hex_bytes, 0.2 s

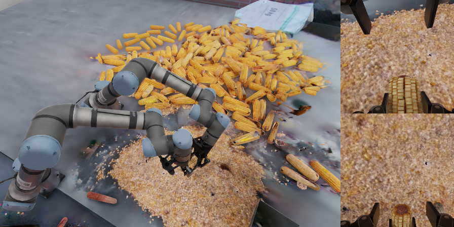R 50 955 511, 1 99 13, -60 -9 79, 73. L 111 1020 568, -46 82 -35, -60 0 80, 50. Camera 1114, 0 73 68, 100 0 0

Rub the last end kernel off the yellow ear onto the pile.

82482D7AC885801816010800800800800800800E36
